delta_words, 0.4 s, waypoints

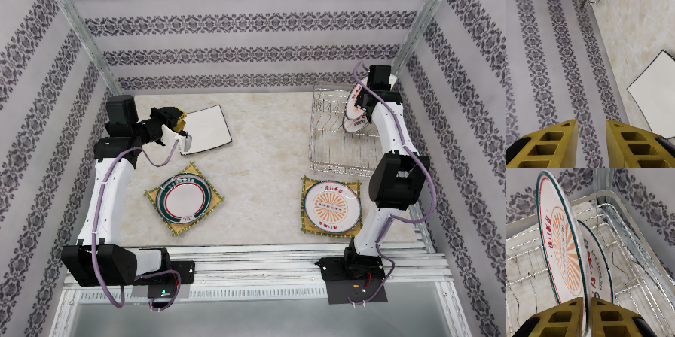R 403 740 682, 33 70 63, 86 6 -51, 4. L -213 625 521, 57 43 70, -26 90 -34, 19. Camera 952, -1 87 49, 100 1 0

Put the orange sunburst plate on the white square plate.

R left 8 up 67 near 6 tipnear 3 ccw 1 tipleft 2 close 4 L right 0 tipaway 0 open 1
